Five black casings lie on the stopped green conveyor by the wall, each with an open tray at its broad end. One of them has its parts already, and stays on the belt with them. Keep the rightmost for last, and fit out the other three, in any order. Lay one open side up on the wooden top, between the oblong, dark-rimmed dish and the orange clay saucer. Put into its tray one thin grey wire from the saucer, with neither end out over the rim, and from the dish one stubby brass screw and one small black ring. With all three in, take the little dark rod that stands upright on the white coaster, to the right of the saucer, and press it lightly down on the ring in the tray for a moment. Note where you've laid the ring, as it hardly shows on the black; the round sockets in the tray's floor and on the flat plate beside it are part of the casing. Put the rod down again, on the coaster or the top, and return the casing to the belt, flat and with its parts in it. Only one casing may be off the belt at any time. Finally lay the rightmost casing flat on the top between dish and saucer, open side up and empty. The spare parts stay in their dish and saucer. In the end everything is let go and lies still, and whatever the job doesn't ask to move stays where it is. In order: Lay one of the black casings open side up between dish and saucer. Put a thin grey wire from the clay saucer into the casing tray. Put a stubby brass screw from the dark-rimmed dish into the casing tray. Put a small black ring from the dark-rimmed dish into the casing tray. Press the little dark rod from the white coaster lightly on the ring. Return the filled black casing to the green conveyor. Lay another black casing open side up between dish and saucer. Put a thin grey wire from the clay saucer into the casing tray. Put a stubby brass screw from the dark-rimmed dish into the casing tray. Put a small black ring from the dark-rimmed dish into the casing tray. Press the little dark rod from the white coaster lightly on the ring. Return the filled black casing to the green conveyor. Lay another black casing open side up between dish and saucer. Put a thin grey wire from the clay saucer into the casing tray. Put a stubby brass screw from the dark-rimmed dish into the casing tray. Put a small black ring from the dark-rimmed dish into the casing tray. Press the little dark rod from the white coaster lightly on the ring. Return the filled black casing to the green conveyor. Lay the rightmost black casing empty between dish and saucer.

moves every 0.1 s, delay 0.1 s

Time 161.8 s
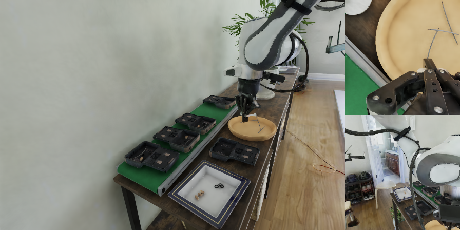C525 R565588416500600502526501404001e617450339

R504480490
R504490488
R504495488
R503495488
R503495488
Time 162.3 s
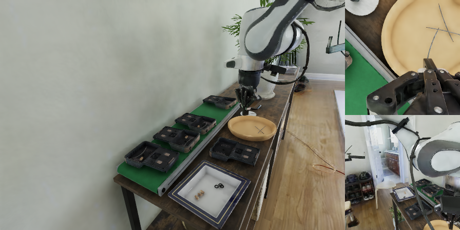C525 R565583416500600502526502404001e619448336

R503495489
R502495492
R501495494
R500497497
hold
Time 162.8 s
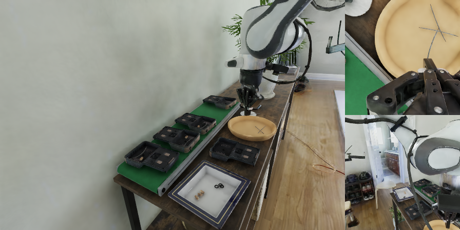C525 R566582414501600500526500403001e619446335

hold
R499502501
R499502501
R499501501
R499501502
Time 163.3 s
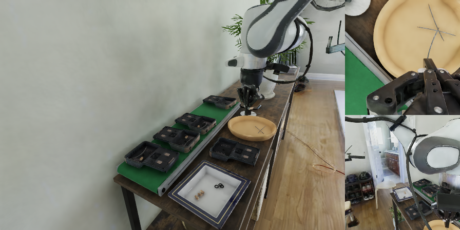C525 R566581413501600500526500403001e619446334

R499501502
R499501502
R499501502
R499501502
R490501492500494501500
R481501483500487501500
R463501463500474500500
R449501447500464500500
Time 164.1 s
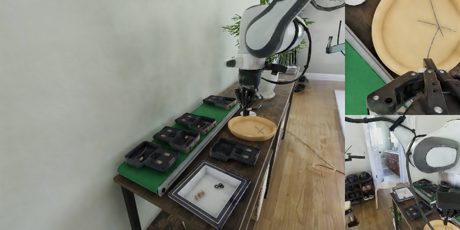C525 R562581410500600499534499406001e619446333

R440501435501456500500
R437500430502452500500
R446509438503456500500
R455518449503461500500
R472525470503474500500
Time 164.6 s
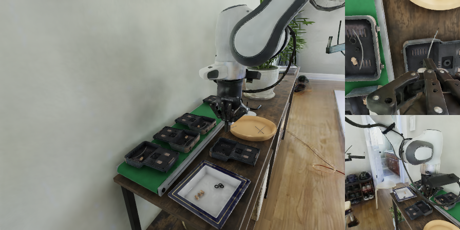C525 R538583385500600497578498437001e613446330

R484530487503483501500
R493524500503491501500
R497516506503495501500
R498508507503498501500
R498504508503499501500
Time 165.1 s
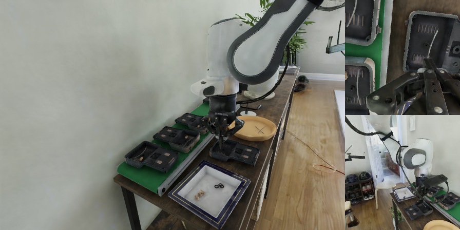C525 R533590377501600497588498453001e609449331

R497502509503499501500
R498502508503499501500
R498503507
R498503504
R498503502
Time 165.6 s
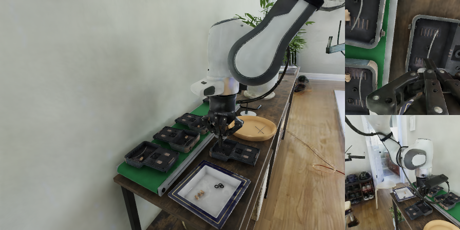C525 R533590379500600499589500454001e609449331

R498502500
hold
hold
hold
hold
